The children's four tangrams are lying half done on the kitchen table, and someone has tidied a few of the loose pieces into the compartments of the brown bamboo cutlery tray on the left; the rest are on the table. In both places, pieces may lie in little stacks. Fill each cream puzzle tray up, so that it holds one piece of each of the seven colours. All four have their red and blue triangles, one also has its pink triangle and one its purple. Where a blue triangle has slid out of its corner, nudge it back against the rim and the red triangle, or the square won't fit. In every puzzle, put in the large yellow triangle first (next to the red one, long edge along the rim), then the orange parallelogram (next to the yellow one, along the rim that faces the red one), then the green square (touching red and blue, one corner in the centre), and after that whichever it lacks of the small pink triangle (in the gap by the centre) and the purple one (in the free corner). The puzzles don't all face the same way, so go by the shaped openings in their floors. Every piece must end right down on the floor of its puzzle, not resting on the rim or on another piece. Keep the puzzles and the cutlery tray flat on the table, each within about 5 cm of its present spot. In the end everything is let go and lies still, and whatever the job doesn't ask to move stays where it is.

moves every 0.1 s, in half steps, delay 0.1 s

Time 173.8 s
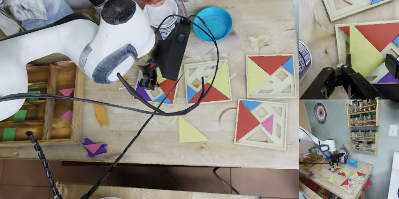C568 R458710336502600500471500404059e397580256

R494502528502488505490
R496506525501490503490
R496510520501490503490
R497508519501492503490
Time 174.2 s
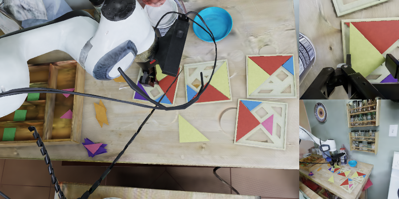C568 R457711338502600500474500403059e398580258

R499504515503492504490
R500500516503494504490
R499498515503494504490
R499498515504494505490
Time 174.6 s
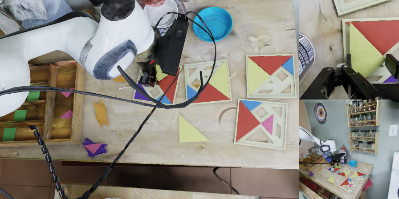C568 R457712338503600499475500403059e398581258

R499498515503494506490
R498498512502496505490
R497498510
R494498506
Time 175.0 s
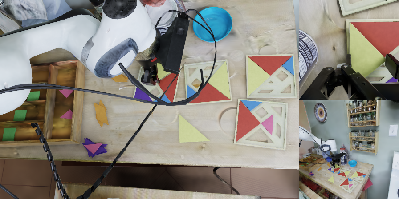C568 R458711340502600499477500403059e398581259

R492500502
R493500501
R494500499
hold
